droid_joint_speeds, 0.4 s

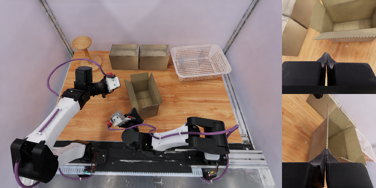R joints 85 107 52 45 72 -32, 199 69 168, 97 22 -6, 21 -72 66, 2. L joints -11 67 48 -19 40 53, 310 158 205, 48 -75 -46, -86 -31 -40, 0. Camera -117 14 859, 51 2 -86, 2 -100 -2

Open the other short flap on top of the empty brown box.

[-0.18, 0.00, 0.20, -0.27, 0.01, 0.79, 1.00, 0.15, 0.49, -0.46, 1.11, 0.40, 0.80, 1.00]
